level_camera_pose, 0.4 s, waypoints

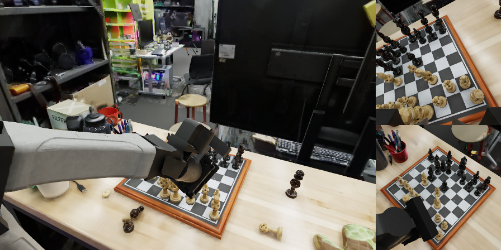R 17 436 446, 33 68 65, 70 29 -65, 36. Camera 566, 1 49 87, 100 -3 0
R504609361533568565570529435036

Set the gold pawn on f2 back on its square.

R503621366532532589594501466030
